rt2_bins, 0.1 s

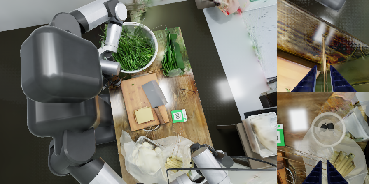R 463 -367 217, 21 -1 -98, -6 -100 0, 11. L 125 149 40, -1 0 -100, -48 87 0, 25. Camera 212 -190 1057, 5 23 -97, 98 -19 0

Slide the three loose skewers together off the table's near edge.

0 128 128 128 128 128 128 230 128 128 128 128 128 128 195
